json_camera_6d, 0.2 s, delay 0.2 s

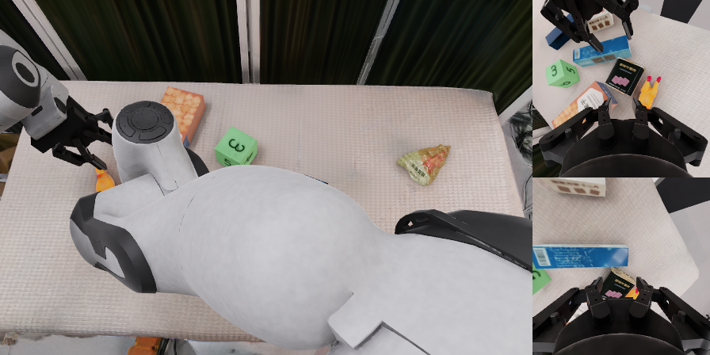R -228 54 772, -24 38 89, -74 52 -42, 66. L -327 -45 814, 39 53 75, -81 59 0, 42. Camera 837, 0 -39 -92
{"right": {"position": [-0.228, 0.054, 0.772], "rotation": [0.626, 0.764, -0.153, -0.741, 0.523, -0.421], "gripper": 0.066}, "left": {"position": [-0.327, -0.045, 0.814], "rotation": [0.442, 0.611, -0.657, -0.809, 0.587, 0.001], "gripper": 0.042}}

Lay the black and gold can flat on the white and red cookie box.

{"right": {"position": [-0.230, 0.054, 0.777], "rotation": [0.627, 0.763, -0.154, -0.743, 0.526, -0.414], "gripper": 0.066}, "left": {"position": [-0.330, -0.044, 0.816], "rotation": [0.431, 0.613, -0.662, -0.818, 0.575, -0.001], "gripper": 0.041}}
